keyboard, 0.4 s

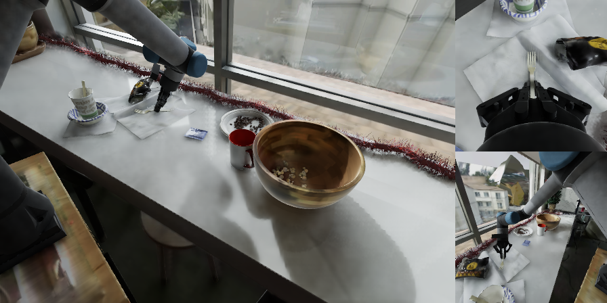R -285 561 896, -50 86 -7, -13 0 99, 9. Camera 587, 1 67 74, 100 -2 0

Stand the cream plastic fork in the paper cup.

> d1 r19 x9
